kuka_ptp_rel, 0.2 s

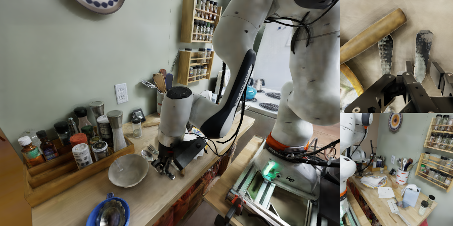R joints 26 16 23 -143 -38 160 78, 299 379 14, 13 1 -99, -8 100 0, 32. Camera 21 644 473, 62 -63 -46, -70 -72 4

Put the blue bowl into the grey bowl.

PTP_REL {A1 -1.09, A2 -1.93, A3 1.55, A4 -0.74, A5 2.69, A6 -0.90, A7 -2.19}
GRIP(31.7)
